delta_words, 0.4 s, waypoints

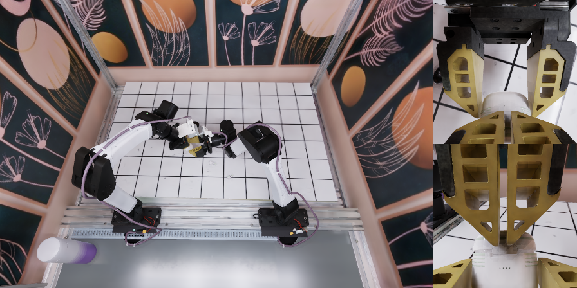R -135 846 469, -96 1 -26, -26 2 96, 45. L -145 812 466, 47 88 10, 27 -3 -96, 0. Camera 947, -2 87 49, 100 2 0

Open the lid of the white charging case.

R up 3 tipaway 0 close 14 L left 22 up 3 near 7 tipaway 1 ccw 1
